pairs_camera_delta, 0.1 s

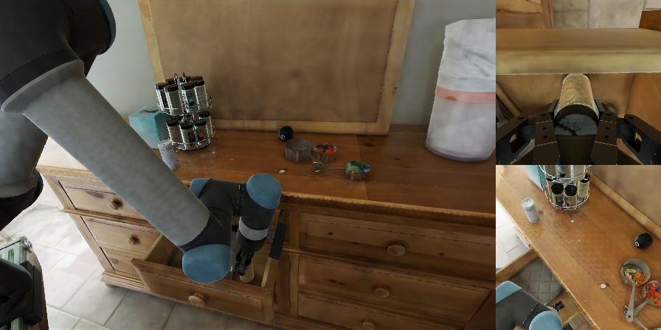R -11 277 682, -16 79 59, -29 53 -80, 41. Camera 405, -9 -84 -53

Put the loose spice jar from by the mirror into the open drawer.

position x=+0 y=+0 z=+0 rotation rx=+0.0 ry=+0.0 rz=+0.1 grip=-33
